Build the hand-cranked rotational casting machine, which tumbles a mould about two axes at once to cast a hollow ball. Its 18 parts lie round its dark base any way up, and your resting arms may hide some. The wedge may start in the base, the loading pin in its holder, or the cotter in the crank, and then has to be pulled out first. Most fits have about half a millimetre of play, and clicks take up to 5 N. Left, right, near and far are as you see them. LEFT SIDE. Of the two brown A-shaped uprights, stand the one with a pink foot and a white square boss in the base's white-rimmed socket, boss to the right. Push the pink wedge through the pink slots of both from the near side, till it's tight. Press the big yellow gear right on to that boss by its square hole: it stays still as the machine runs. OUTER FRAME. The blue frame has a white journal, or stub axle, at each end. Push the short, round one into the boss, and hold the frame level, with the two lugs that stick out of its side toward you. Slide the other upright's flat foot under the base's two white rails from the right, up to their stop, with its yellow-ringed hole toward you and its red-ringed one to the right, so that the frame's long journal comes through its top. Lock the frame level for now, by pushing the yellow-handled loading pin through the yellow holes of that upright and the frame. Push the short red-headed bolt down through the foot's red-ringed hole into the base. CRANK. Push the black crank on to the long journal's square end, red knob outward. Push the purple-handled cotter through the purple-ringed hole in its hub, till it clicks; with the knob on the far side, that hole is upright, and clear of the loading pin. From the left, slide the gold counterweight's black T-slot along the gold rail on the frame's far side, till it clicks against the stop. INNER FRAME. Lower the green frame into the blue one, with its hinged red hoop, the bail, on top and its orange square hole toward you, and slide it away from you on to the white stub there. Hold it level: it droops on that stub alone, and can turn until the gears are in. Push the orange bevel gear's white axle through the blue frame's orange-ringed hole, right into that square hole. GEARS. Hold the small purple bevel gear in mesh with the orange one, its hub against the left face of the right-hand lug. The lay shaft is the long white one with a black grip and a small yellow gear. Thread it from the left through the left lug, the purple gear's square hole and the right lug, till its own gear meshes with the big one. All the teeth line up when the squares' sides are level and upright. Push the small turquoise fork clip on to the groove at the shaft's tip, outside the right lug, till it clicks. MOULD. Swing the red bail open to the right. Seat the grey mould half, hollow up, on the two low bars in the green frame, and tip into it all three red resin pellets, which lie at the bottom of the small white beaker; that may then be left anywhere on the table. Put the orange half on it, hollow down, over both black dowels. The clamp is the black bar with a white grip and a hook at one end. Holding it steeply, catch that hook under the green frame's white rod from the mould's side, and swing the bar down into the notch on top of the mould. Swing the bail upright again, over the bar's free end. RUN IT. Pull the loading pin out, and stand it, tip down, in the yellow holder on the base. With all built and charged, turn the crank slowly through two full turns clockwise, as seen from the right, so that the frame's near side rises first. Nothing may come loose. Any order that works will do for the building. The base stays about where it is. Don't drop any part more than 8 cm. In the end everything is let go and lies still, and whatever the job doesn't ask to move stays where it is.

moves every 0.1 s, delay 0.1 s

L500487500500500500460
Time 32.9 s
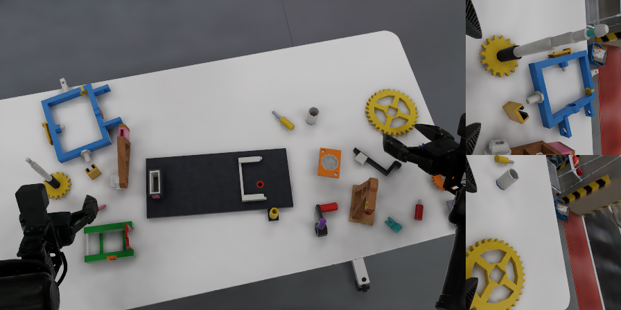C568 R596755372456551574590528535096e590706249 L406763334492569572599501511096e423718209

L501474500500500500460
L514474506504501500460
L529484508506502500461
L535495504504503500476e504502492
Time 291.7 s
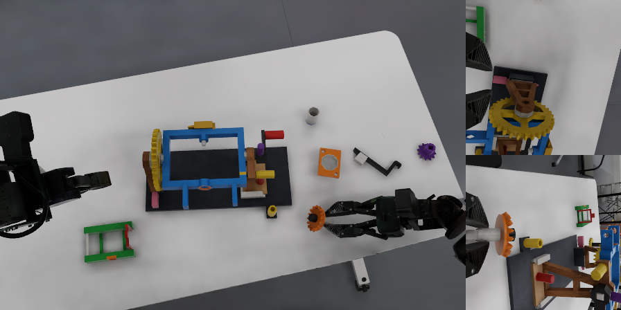C568 R551765317411546507508499600017e613675260 L437720326531588537591462515025e384680235

R500508500
R500508500
R500505499
hold
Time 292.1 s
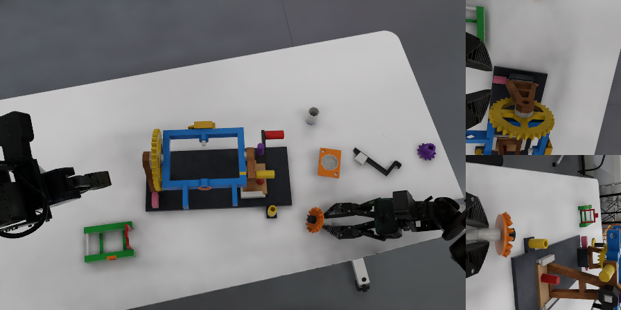C568 R551768317411546507508499600017e612678260 L437720326531588537591462515025e384680235

hold
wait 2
R501502501
R501503501500500501490
R500504500
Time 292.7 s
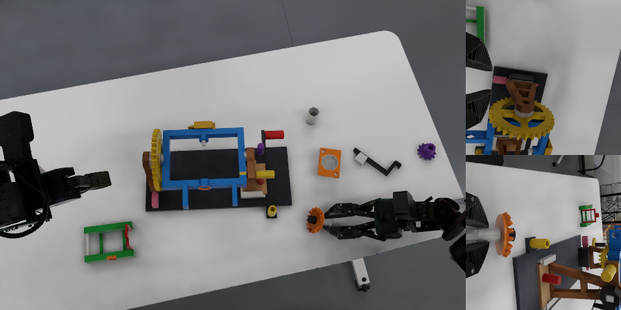C568 R552769317411546507508499600017e611679260 L437720326531588537591462515025e384680235

R501505500501500501490
R501505501
R501506500
R500503500
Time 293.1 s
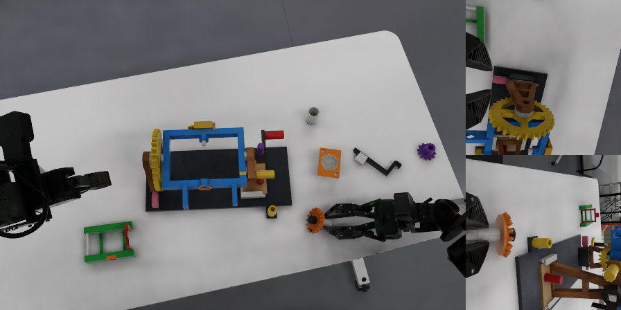C568 R552770317411544508508498600017e609682261 L437720326531588537591462515025e384680235

R500502500
R501502499
R500500500
hold
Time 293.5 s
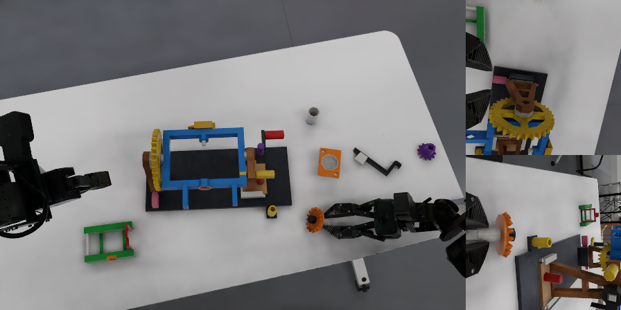C568 R552770317411544508508498600017e608682261 L437720326531588537591462515025e384680235

hold
hold
hold
R501500500500500500514
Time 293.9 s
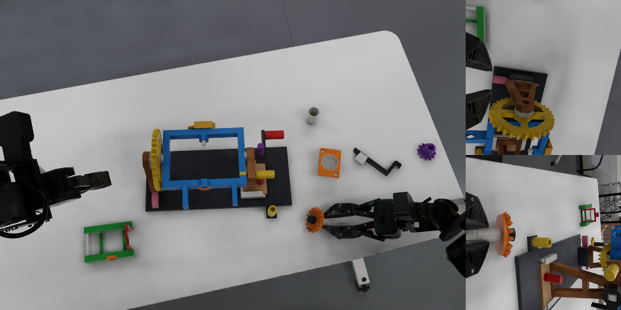C568 R552770317411544508508499600017e608682261 L437720326531588537591462515025e384680235

R500500500500500500510
R500500500500500500508
hold
hold
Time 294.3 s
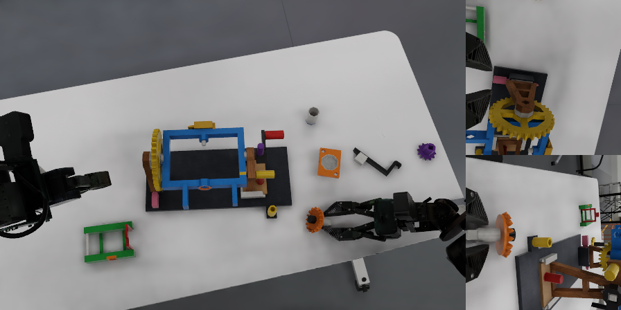C568 R552770317411544508508499600026e608682261 L437720326531588537591462515025e384680235

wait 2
R503499500
R505498499
R507497499
R508497499
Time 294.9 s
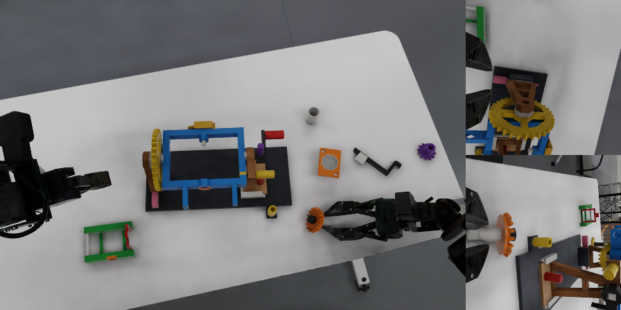C568 R553770317411544508508499600026e609682260 L437720326531588537591462515025e384680235

R510495499
R513494499
R515493499
R513494498
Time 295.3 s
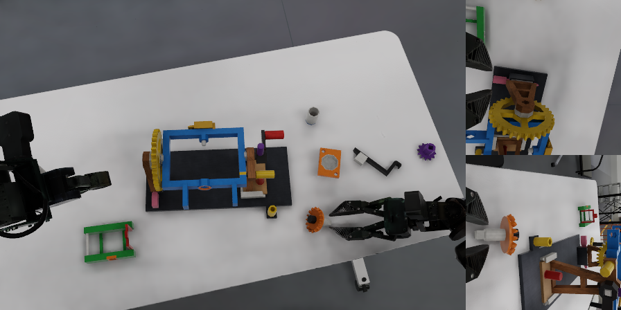C568 R557768317411544508508499600026e610681260 L437720326531588537591462515025e384680235

R511495498
R509496499
R508497499
R505498500
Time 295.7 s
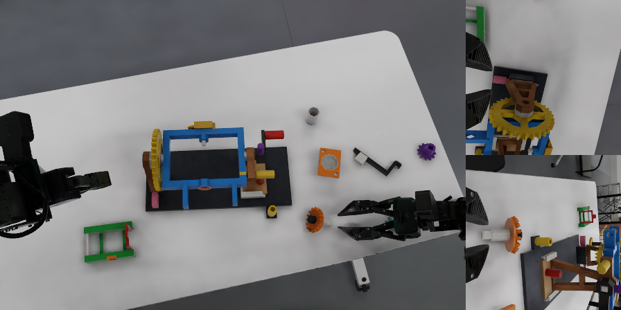C568 R561766317411544508508499600026e611679259 L437720326531588537591462515025e384680235

R505498499
R506497499
R507497499
R505499500
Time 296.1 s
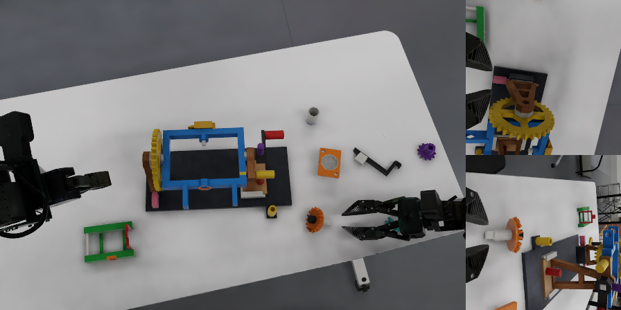C568 R563765316411544508508499600026e612679258 L437720326531588537591462515025e384680235

R502500500
hold
hold
hold
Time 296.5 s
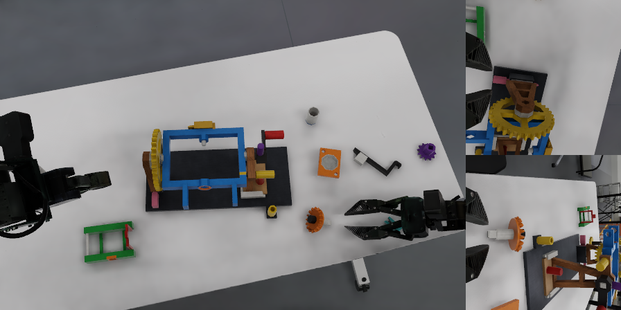C568 R564764317411544508508499600026e613678258 L437720326531588537591462515025e384681235

R499487499 L495510492499501504500
R499474499500500499500 L490519484499501507500
R497475502500500493500 L488526477498501511500
R492482503500500488500 L487527476497501513500e489491486
R489484503500500490500 L491522480497501511500e489488490
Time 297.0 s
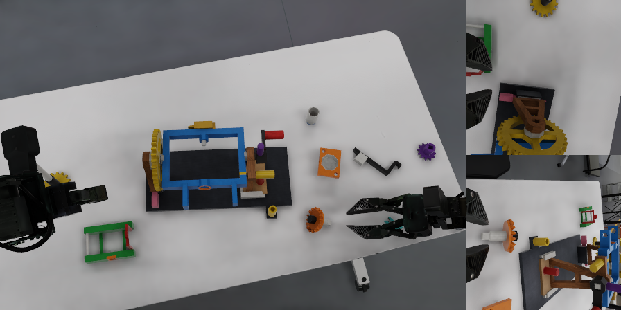C568 R564759316415552507508499600026e619667255 L433727320520592535595473515025e383681231

R488485504500500489500 L489522480497501513500
R487490503499499485500 L488524478497502515500
R488488505500499490500 L493518483498502510500
R489488504500500490500 L493519483497501510500e495492497
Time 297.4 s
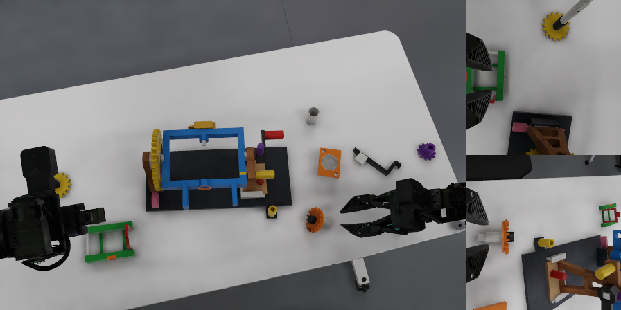C568 R560755316426567506508499600026e624656251 L428736312503595531599492514025e380678229

R492494502499500486500 L487523480496501513500e495491498
R489490503500499490500 L491520482497502511500
R489491504501500491500 L492522484497501509500
R493495502500500488500 L489527483497501509500
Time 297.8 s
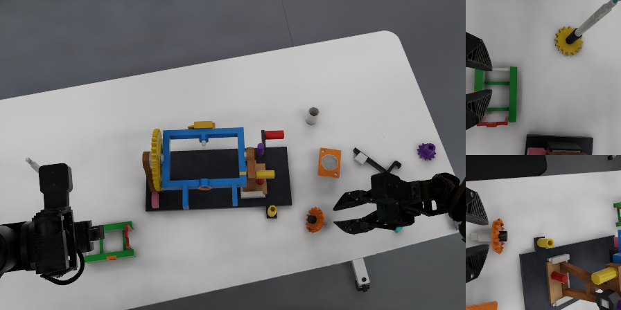C568 R557754316438578505508499600026e625652249 L424744306489596527599508513025e379677228

R490492502499499489500 L490529482497501508500e499498499
R488492503499499486500 L494525491498501504500e498496502
R486492503499499483500 L496521500
R482490503500499483500 L496512502
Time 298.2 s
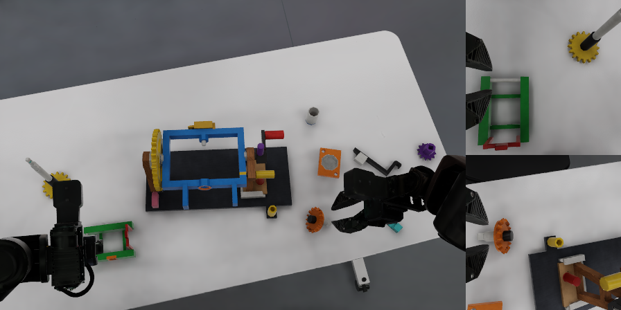C568 R555753316456590504509500600026e624651253 L421754301481595524598517512025e379677227

R484491504500499482500 L499505500
R484491503499498482500
R483491503499498483500 Le498493504
R483492503499499483500 Le497491505
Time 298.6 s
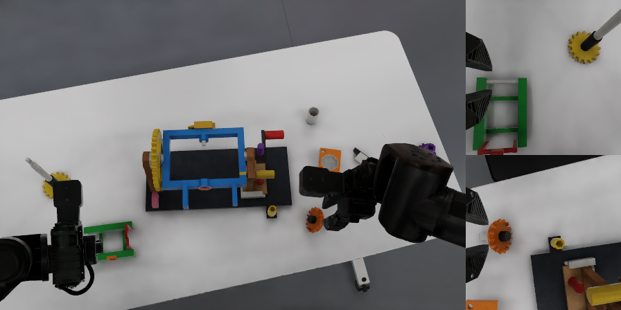C568 R550751317482598502508499600026e615654267 L420756302481595524598517512025e379677228

R483492503498499482500
R482492502498499482500
R483493504499499482500
R483497502498499482500
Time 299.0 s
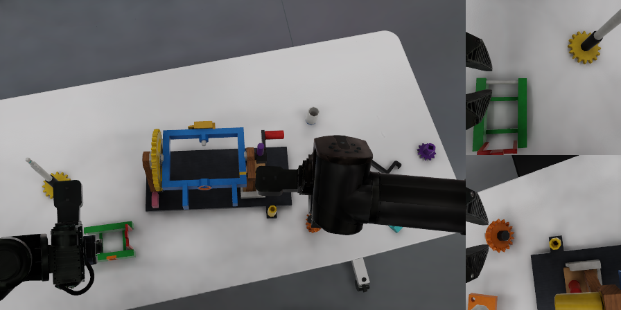C568 R545748317508600500508500600026e597654285 L420756302481595524598517512025e379675229

R488498507499499482500
R494496509501500487500e449473522 Le498491504
R500500508502500494500 Le497490504
R504505504
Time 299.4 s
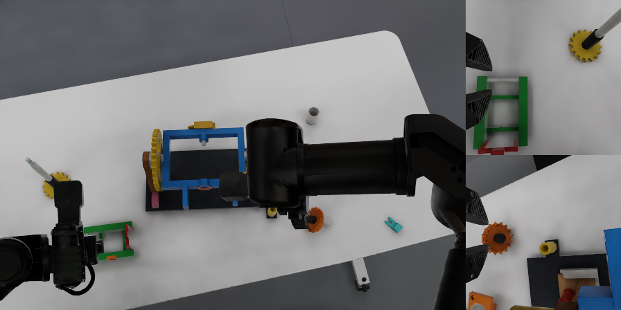C568 R540748317527596499507500600026e575645297 L420756302481595524598517512025e378674229

R504507501
R503508500e496491501
R503508500e495488502
R506505503
